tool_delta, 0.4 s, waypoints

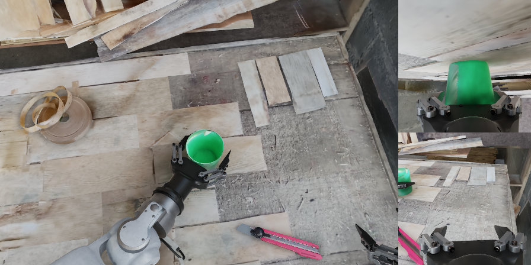R 345 754 163, -28 57 77, 94 1 34, 90. L 31 809 347, 50 26 82, -85 0 52, 89. Camera 857, 0 91 42, 100 0 0

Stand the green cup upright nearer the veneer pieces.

R529506525498493502500 L495500462500499500501
